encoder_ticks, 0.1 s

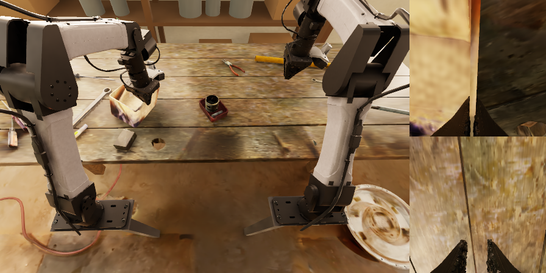R joints -2 132 132 -91 0 93, 440 -321 138, 0 0 -100, -100 10 0, 18. L joints -17 120 97 -69 0 7, 377 196 70, -2 1 -100, -42 -91 0, 3. Camera -89 0 555, 54 -2 -84, -2 -100 1
2025,3546,3555,1017,2051,3111,18,1854,3408,3153,1268,2046,2130,3

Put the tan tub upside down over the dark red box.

2025,3546,3555,1017,2051,3111,18,1870,3361,3205,1182,2042,2300,0
